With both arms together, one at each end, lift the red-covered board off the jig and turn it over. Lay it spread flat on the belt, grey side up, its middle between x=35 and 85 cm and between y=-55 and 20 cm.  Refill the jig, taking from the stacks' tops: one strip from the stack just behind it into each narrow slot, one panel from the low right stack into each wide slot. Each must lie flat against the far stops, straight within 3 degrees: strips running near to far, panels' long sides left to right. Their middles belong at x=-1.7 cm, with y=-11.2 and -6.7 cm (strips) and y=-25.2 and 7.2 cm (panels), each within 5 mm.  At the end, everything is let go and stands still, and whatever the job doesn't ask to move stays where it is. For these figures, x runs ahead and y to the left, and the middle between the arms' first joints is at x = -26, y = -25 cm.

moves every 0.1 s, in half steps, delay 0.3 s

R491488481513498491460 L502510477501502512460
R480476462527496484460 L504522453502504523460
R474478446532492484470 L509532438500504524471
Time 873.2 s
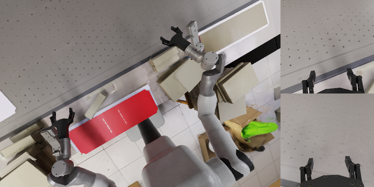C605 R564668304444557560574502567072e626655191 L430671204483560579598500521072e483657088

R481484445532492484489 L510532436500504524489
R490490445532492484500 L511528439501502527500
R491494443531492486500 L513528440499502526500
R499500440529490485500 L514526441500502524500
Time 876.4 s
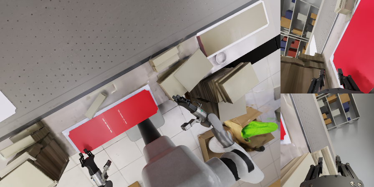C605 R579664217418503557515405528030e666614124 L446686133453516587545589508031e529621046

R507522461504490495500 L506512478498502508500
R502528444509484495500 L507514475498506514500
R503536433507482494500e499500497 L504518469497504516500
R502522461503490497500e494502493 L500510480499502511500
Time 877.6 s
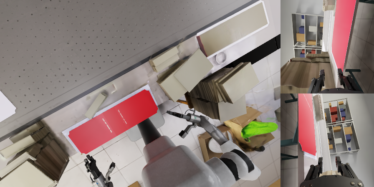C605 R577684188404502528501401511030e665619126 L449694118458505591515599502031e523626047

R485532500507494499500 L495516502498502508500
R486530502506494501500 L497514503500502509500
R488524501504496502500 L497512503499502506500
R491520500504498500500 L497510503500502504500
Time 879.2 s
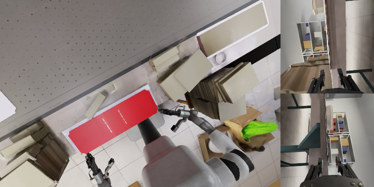C605 R570701185402500518500400500030e660635137 L448701118462500593500600500031e517634051

hold
R485500504500500500488 L493500515500500500488
R471500504500500500488 L488500525500500500488
R471496504500498500492 L490498526502500501492
R479496503 L492500523
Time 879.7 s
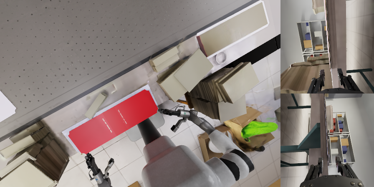C605 R569701186402500518500400500027e660635137 L448701118462500593500600500028e517635051

R480498504 L493500519
R481498502 L494498517
R483498503 L495500515
R490498502 L495500511
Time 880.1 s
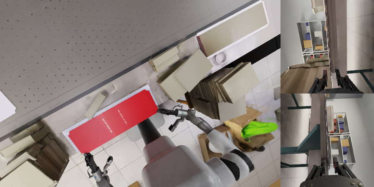C605 R564701186402500518500400499018e659637137 L446701123462500593500600500019e517636052

R491498500 L496500509
R488500501 L497500512
R490500502 L498498510
R493498501 L498498508
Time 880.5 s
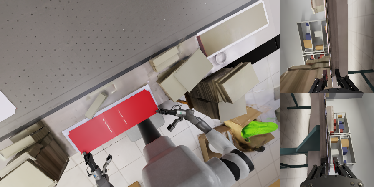C605 R562701187402500518500400499018e658638137 L445701125462500592500600500019e517637053

R494500499 L497500505
R496500498 L498500504
Re506498507
hold
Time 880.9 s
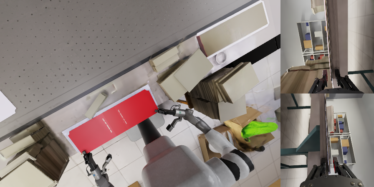C605 R560701187402500518500400499018e657638137 L444701126462500593500600500019e517637053

hold
hold
R501500503498500499482 L499500502500500500482
R500500500498500499482 L499500502501500498482
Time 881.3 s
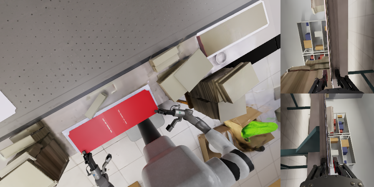C605 R560701187402500518500400500018e657638137 L444701127462500593500600500019e516638053

R500498500500500500493 L500500500501500498492
hold
hold
hold
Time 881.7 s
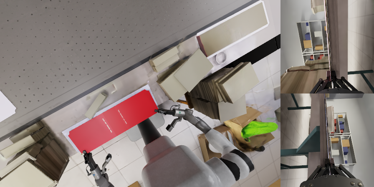C605 R560701187402500518500400500002e658637137 L444701127462500593500600500002e517637053

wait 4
R508454493496496498498 L506454496495498497499
R516408485491494496498 L512408492491498496499
R518386484489490495498 L513384495488500497499
R516386490489488495498 L508384506488500497499
R506392511488486497498e549430527 L499390530489502495499
R495402529486484498498e542450544 L491398549487502494499e516432479
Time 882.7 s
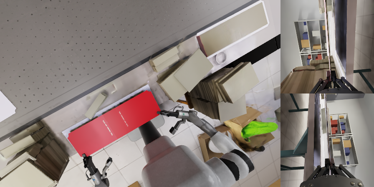C605 R562689186401503515498400505002e664630136 L445690127461505592503600496002e523628049

R486434544485486500498 L485428557486502491499e500460487
R479464554482490501498 L484460559486502487499
R475474563482492501498 L483472560486502487499
R485484542491494500498 L490478540492504494499e494514504
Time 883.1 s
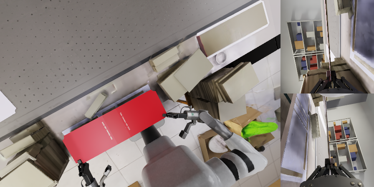C605 R562669190400506506495401516002e672618140 L444670134462515591510599487002e529614044

R483488541488496501498 L490484541493504490499e487526505
R476488553479496503498 L483488556491502481499
R473486563480496504498 L480478566491504481499
R471486562476500504498 L482482567489506477499
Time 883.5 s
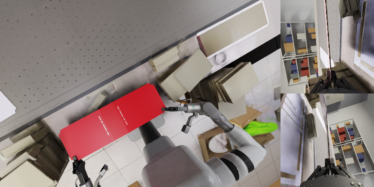C605 R558664201400506501495404528002e673622151 L441665143465527590519596479002e524614042

R469486563473502505498 L483482569490508473499e409528506
R476490546483502503498 L487484551493506481499e436528510
R476488542480500504498 L492482551494506480499
R474484547468502507498 L495484557492506470499
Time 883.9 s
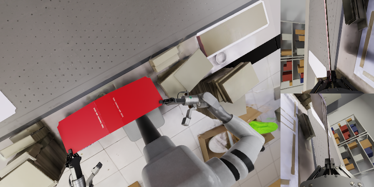C605 R552661213400503500498411546002e672625165 L438663156473539588537588471002e511616042

R475480550467502509498 L501478560491506467499
R475480544467500509498 L504478553492504465499
R478478538467500509498 L510476544494504466499
R479476532470500508498 L513476539494504466499
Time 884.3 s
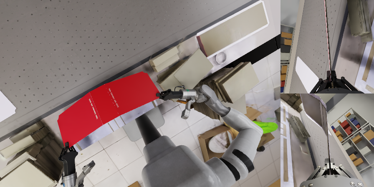C605 R547658222400498502503423564002e670627176 L437661167486549586554577466002e495620045

R479476526468502507498 L513474533496502465499
R479474521468502507498 L516474527499502464499
R479472517470502508498 L515474525502500463499
R477472516471504506498 L515474525502498463499
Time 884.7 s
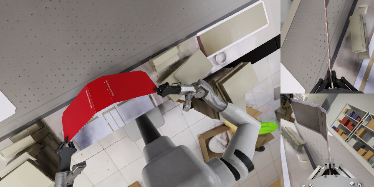C605 R543654230400493504508443581002e667628182 L440656175502554584572558461002e480620050

R476470513470506504498 L516474523503496464499
R475468511468506503498 L517472521506494463499
R473468510469508501498 L516472523506494463499
R473468510471512500498 L513472528508492464499
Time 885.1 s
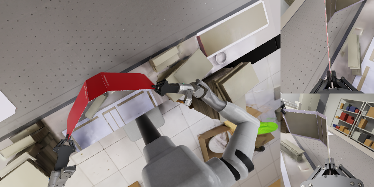C605 R539649234401491510513465593002e666628185 L443650181516550585586536463002e473620054

R474464514470514497498 L511470538508490464499e489524524
R472466518469514496498 L511470543508490464499
R470466526470516497498 L510468553509486467499
R468464531470518499498 L511472562508484468498
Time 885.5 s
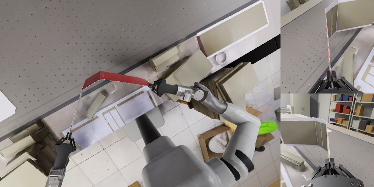C605 R534644237402495520520488597002e666628186 L447645186524540588594512469002e470623057

R467466538474518499498 L513476568506484474498
R470468541478518499498 L513478568501484478498
R476472533485514500498 L512482554500488485498
R479474532484516497498 L514482555497488488498
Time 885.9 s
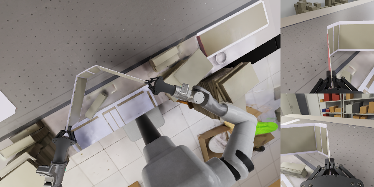C605 R528640243406506532533510594002e663631187 L448639198521529593598490481003e467628063

R476478537478520494498 L519484564492484485498
R480476528486514498498 L516482551495490491498e482526553
R479478530485512495498 L515484553493490492497e481528564
R478488538477516487498 L514492564488484488498
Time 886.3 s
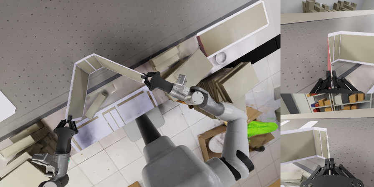C605 R523637250411516543545523586002e656637191 L450637210514530594597476493003e462632072

R481482531487512494498 L512486550494492495497
R480482535486512491498 L509488551492492494497
R476496542476514485498 L511498562483486490497
R480484533488510492498 L507488547492492494497
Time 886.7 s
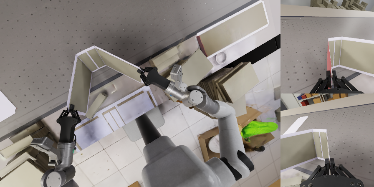C605 R520636256417529548556530577003e644644196 L453635221507536593595469505004e458638086

R480486535487508494497e432506528 L501486545492494494497e478488561
R479500536479508488497 L497502545484492492497e473478567
R476492537482508492497 L494494546486492496497
R482496534487508494497 L492498536489494495497
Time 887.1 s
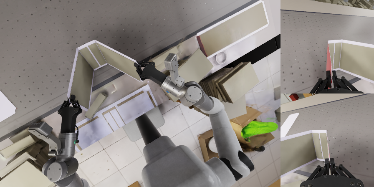C605 R516636262424543550564534568003e631647202 L455636230503545589592464515004e456641101

R487502527489506495497e483474536 L491504529489496495497
R490504522491504496497e497470536 L492506523491496496497e480470524
R494502522494504495497 L493504519494496495497e476468513
R492502516495504497497 L490504513495498497497
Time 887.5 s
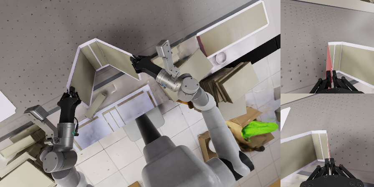C605 R512637268430554547570538561003e619646208 L454637238502554584590462523004e453638113

R492502516495502497497 L490502511494498499497
R493504515495502497497e502476523 L492504512494496499497
R495502515495504497497e505472527 L493504515495496497497e490480513
R498502514497504497497 L495502511e486476507
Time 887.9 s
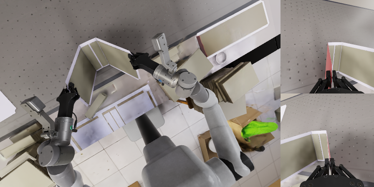C605 R511639271433559545572539558003e617642213 L453638241502559581588460526004e450634117

R499502511 L494502504
R501500507
R502500505
R502502505
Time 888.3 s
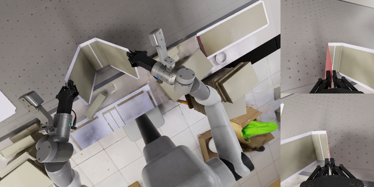C605 R510639273434561543573539556003e617638216 L453639243502561579587460529005e448631120

R502502505
R500500504
hold
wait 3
R487506527498500499509 L486504526498500499509
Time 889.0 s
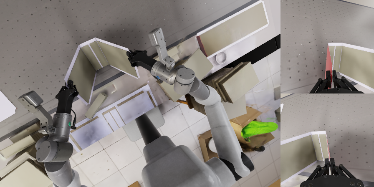C605 R510639273434562544574539555003e616638216 L453639243502561579587460529005e448631121

R474510552496502500500 L472510551495498497500
R465512556493502497500 L472508564493498497500
R460510552492500494500 L479508565491498496500
R457510550492500494500e450452532 L480510566491498496500e504462568
R459512551492502494500e450448532 L480512568491498496500e505454566
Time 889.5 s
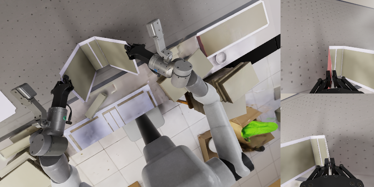C605 R507640281436562544575540553004e612636219 L448640250501563578586460531005e449629127

R459514554492502494500 L474514565490496498500
R458514553492502494500 L479516563492496498500
R461516546494502495500 L485518557493498497500
R468514536495500496500 L489518548493500497500
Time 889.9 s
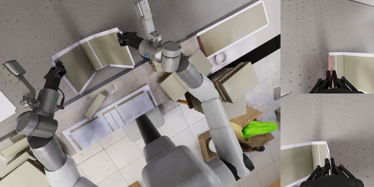C605 R500644293440568542578539548003e602627224 L442643263500568573584460536004e451623141

R476514528495500496500 L489514539494498499500
R485504513 L496506522e505468522
R485504508 L501506518496500498500e503470517
R484506510498498499500 L494510517
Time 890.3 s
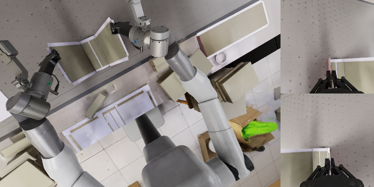C605 R493648303444572540581538545003e592619227 L438648274499572569583462540004e455615153

R484508510e480466506 L498510519
R486504507496498498500e482468505 L501508516498500499500
R490504507 L500506513
R488504503 L504504515
